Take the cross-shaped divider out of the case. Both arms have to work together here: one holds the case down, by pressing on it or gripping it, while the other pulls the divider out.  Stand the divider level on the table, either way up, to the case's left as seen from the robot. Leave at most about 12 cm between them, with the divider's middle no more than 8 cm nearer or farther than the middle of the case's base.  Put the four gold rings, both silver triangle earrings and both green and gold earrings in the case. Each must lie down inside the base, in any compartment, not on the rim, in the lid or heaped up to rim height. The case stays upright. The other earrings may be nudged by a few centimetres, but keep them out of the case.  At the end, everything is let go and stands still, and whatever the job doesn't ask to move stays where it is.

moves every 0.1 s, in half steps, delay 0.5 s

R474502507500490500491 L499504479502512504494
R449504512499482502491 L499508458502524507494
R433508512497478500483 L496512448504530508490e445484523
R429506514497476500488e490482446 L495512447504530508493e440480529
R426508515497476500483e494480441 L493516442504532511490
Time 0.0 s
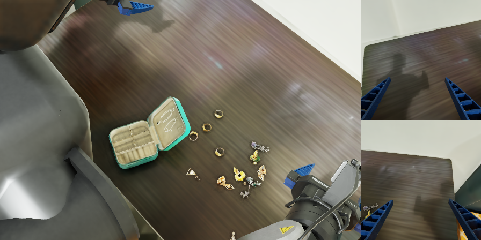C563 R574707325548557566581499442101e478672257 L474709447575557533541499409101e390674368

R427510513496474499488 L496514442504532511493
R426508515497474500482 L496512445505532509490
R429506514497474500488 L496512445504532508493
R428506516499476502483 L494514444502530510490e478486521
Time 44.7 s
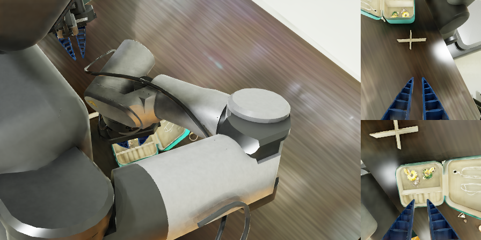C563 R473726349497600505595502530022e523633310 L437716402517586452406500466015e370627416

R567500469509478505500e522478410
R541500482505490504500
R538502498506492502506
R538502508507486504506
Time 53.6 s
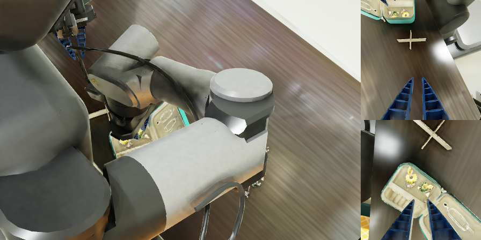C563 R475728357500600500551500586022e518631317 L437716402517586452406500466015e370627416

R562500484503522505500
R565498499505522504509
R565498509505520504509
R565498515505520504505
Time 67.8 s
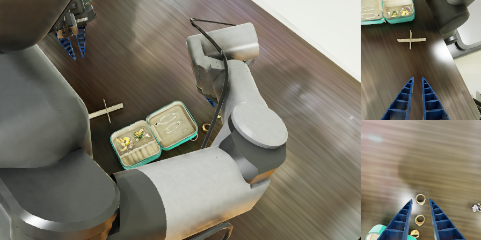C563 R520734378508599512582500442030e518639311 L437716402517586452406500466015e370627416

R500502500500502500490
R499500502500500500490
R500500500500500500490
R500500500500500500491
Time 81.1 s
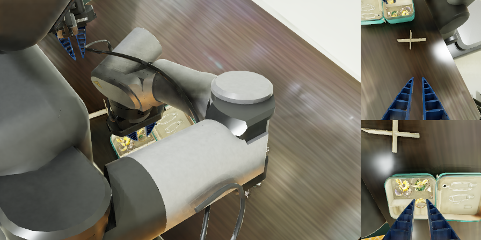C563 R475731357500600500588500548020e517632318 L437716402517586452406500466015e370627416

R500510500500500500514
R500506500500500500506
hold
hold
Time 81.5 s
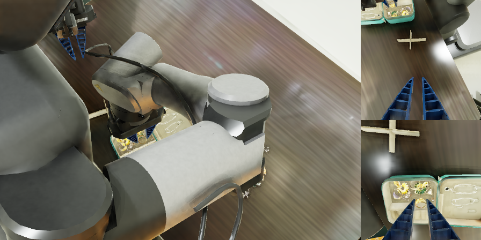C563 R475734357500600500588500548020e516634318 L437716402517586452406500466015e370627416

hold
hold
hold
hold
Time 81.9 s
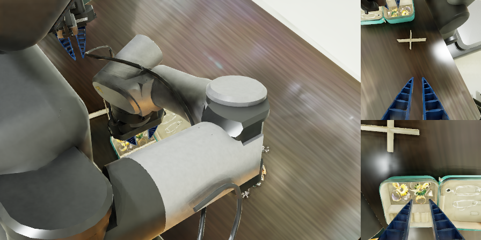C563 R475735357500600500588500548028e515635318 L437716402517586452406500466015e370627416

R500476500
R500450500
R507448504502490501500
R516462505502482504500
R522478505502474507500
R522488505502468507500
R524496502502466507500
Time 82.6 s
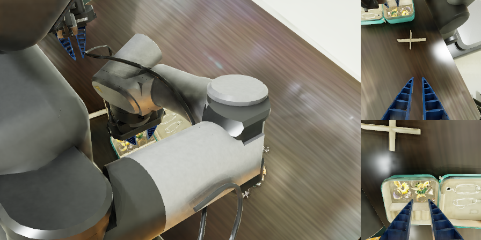C563 R475734357500600499588500548027e516634318 L437716402517586452406500466015e370627416

R526500503502466507500
R530502501502468507495
R529500503502468507495
R530500501503468505494
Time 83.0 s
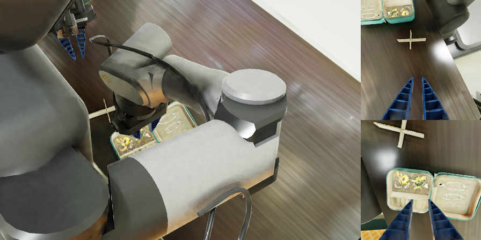C563 R478726357496600500579503562027e521628316 L437716402517586452406500466015e370627416

R529500503503468505500
R530500501501468506500
R530500504501468506500
R529500506502468507500e507506485
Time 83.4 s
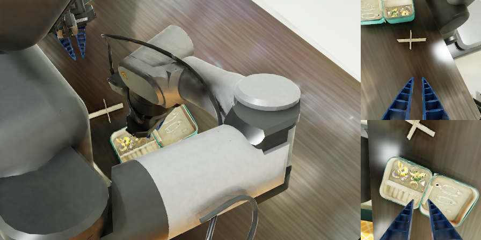C563 R482726358490600500559506581024e524626313 L437716402517586452406500466015e370627416

R526498506504468508500e507510485
R526500500501468508500
R527500502502468507500
R527500504502468507500
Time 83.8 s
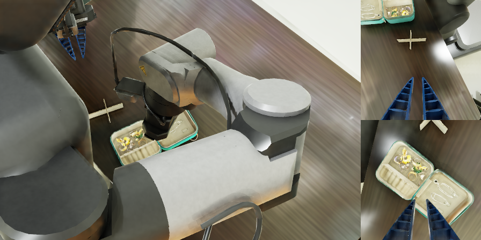C563 R487727358486599498535507593019e526625310 L437716402517586452406500466015e370627416

R527500502501468506500
R526500503502468507500
R525500505502468507500
R516500503500484503500
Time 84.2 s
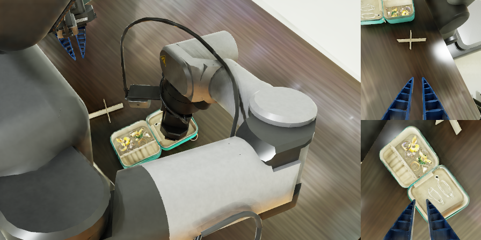C563 R493727358481598496509506599019e527626308 L437716402517586452406500466015e370627416

R510498503499484504500
R512498502501478506500
R516500503502482504500
R507500501500490503500
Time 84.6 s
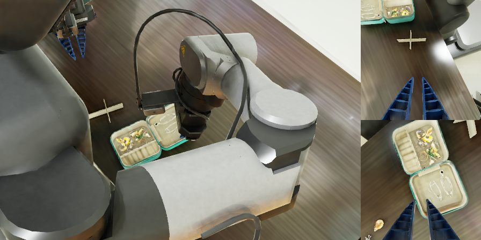C563 R498727359478597492482504598019e527627308 L437716402517586452406500466015e370627416

R506498502500490503500
R509498502502486504500
R512500502502484504500
R510500500499484504500
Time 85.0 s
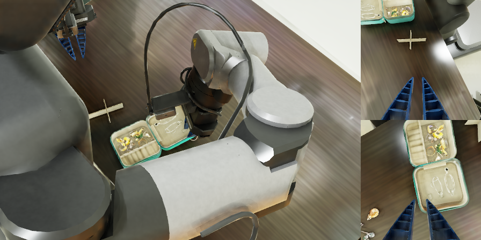C563 R502727359477597489467503594019e526627309 L437716402517586452406500466015e370627416

R504498501500492503500
R500498503
hold
hold
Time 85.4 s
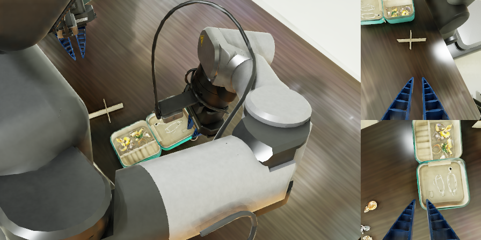C563 R504727359476596488458501591019e525628310 L437716402517586452406500466015e370627416

hold
hold
hold
hold
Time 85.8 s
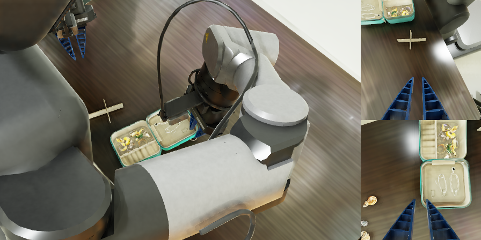C563 R505727359475596486453500588019e525628310 L437716402517586452406500466015e370627416

hold
R498510499
R494520498
R493526496
R494526495
R495520496
R498514496
R500508497497498500495
R501504498497500500495
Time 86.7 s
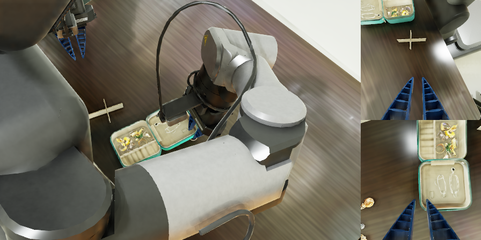C563 R504729359475596487453500588019e524629310 L437716402517586452406500466015e370627416

R498500499500500500494
R500500497500500500495
R501502498500500500495
R501502498498500499495
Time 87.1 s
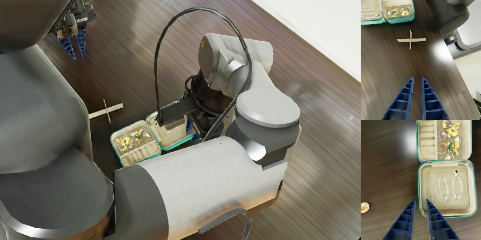C563 R503733359475596487453500588018e523632311 L437716402517586452406500466015e370627416

R500500497500500500495
hold
hold
hold
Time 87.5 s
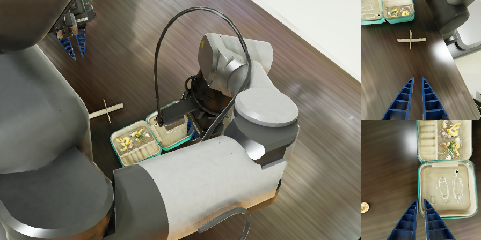C563 R503733359475596487453500588010e523632311 L437716402517586452406500466015e370627416

hold
R499498502501500496500
R499494502505500491500
R500488500510498485500
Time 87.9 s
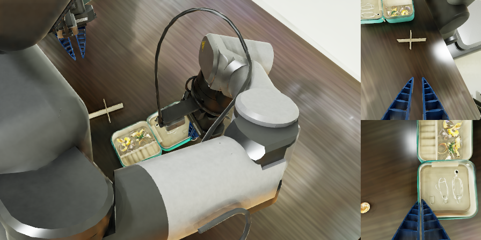C563 R503733359475596486453500588002e523632311 L437716402517586452406500466015e370627416

R501484498512498479500
R498478499514498473500
R497476497515498469500
R494474498518496468500
R493474496518496468500
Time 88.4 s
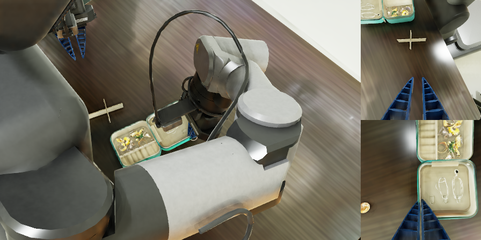C563 R503733359479597489453500589002e524630310 L437716402517586452406500466015e370627416

R489476494517496467500
R487478494517496467500e488514511
R482480493516496471500e484522513
R479482491516500474500
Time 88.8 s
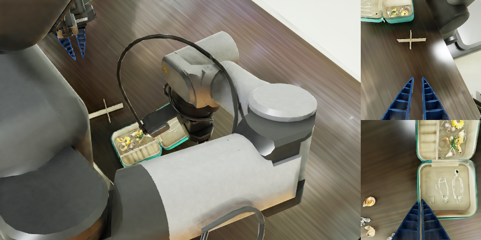C563 R503729359497600497454501589002e527625308 L437716402517586452406500466015e370627416

R482486493515498476500
R482488493512498479500
R487492494507498485500
R488494496506498489500e480498525
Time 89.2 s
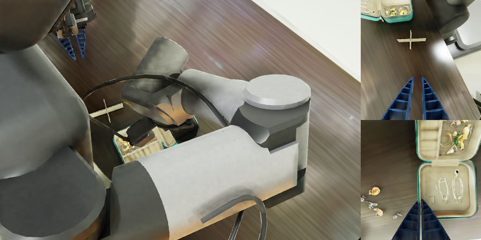C563 R503724358524596512453501588002e526623311 L437716402517586452406500466015e370627416

R494496498504500495516e488492518
R496498502501498498516
R499498502501500498510
hold
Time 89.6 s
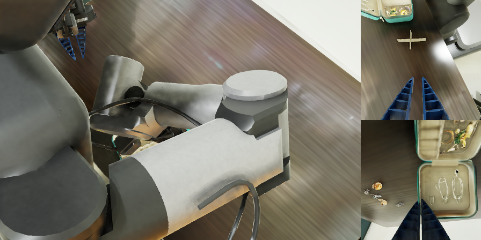C563 R500721357540589521453501588002e522627315 L437716402517586452406500466015e370627416

hold
hold
R496494499
R489490494
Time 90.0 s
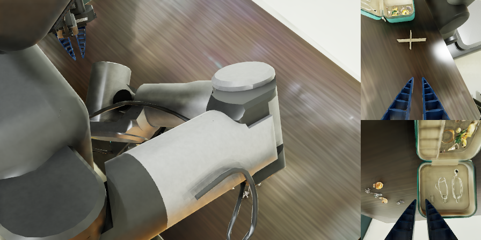C563 R499720356543587522453501588016e520627318 L437716402517586452406500466015e370627416

R479482491
R473476489e489470527
R481484495
R494494501
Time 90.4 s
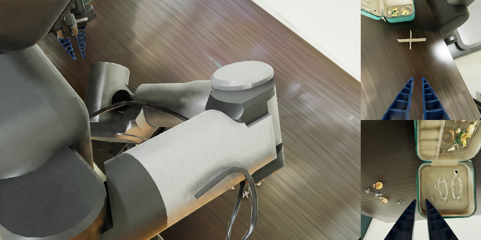C563 R499720356544587522453501588017e519627318 L437716402517586452406500466015e370627416

hold
hold
hold
R506500479500508513500
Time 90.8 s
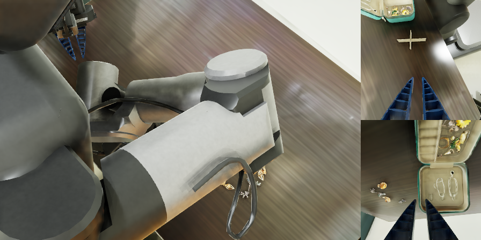C563 R495717355544587523454500589017e518624321 L437716402517586452406500466015e370627416

R515500463500516526500
R523500456500522531500
R520500457500524531500
R522504464502524530500
R523506472502522530500
R522506482500522531500
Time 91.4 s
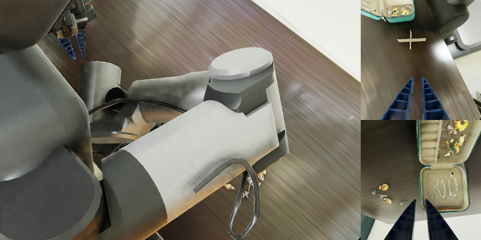C563 R496717352539590521456498590017e521622318 L437716402517586452406500466015e370627416

R521506494500524531500e527502419
R523506503502524530500e517510429
R519510505502526530500
R521510512502524530505
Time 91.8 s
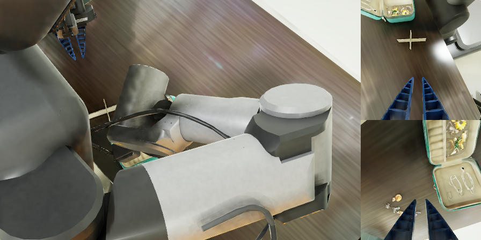C563 R500717344521596517473489596017e532618302 L437716402517586452406500466015e370627416

R520510516502524530505
R525510520501524527512
R522510523500524528510
R521512525502524530505
